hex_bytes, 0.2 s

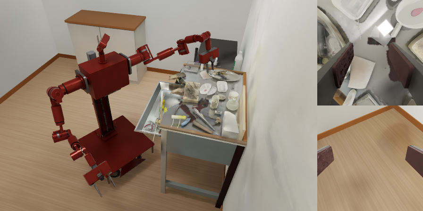R -330 1374 740, 50 66 -56, -75 -1 -67, 94. L 429 1007 1608, 21 98 -8, -84 13 -52, 46. Base. Head 47 37. Camera 1142, 0 66 75, 100 0 0

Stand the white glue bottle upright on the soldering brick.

8008008008008008000066E86D17B17F37CA9397EB800800800800800
